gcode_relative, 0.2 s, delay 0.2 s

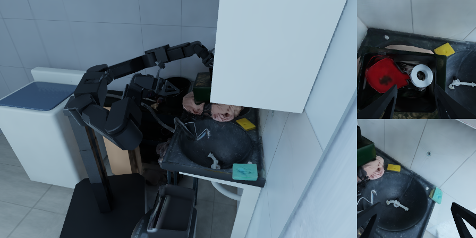R 421 -213 374, 94 1 -34, 12 -94 30, 99. L 729 159 330, 69 -14 -71, -21 -98 -1, 54. Camera 316 -1114 826, 11 82 -56, 99 -14 0

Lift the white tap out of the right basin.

T2 G91 G1 X0.2 Y-0.4 Z0.3 A0.0 B0.0 C0.0 S53.6
